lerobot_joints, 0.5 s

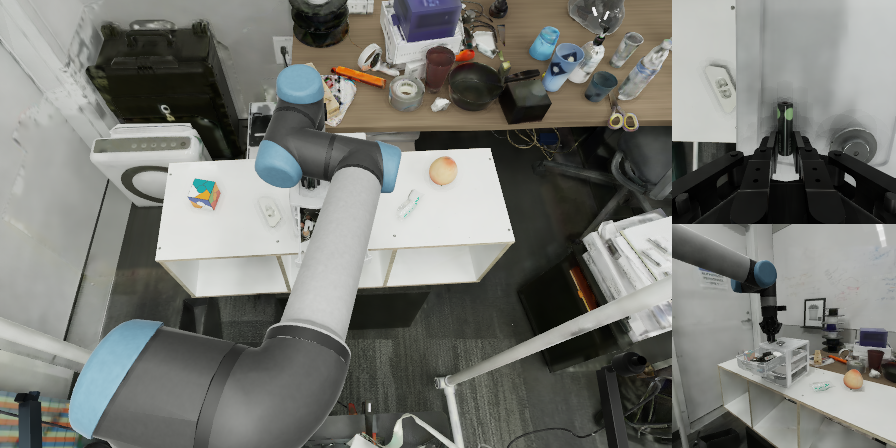R joints -194 -65 80 -105 -90 -19, 672 -31 498, 0 0 -100, 8 -100 0, 14. Camera 158 -86 1303, 45 0 -89, -1 -100 0
{"j1.pos": -194.1, "j2.pos": -65.1, "j3.pos": 79.5, "j4.pos": -104.6, "j5.pos": -90.0, "j6.pos": -19.0, "grip.pos": 17}

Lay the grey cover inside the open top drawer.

{"j1.pos": -194.1, "j2.pos": -65.5, "j3.pos": 77.3, "j4.pos": -101.6, "j5.pos": -90.0, "j6.pos": -19.0, "grip.pos": 43}
